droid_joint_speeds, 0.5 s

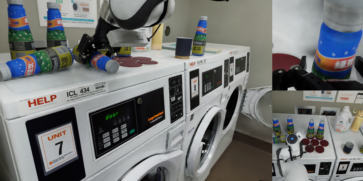R joints 3 7 1 -110 -7 151 12, 723 45 21, 56 -1 -83, 5 100 3, 83. Camera 202 432 145, 61 -72 -33, -75 -66 5

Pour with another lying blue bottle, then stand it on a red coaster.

[0.00, 0.00, 0.00, 0.00, 0.00, 0.00, 0.00, 0.49]
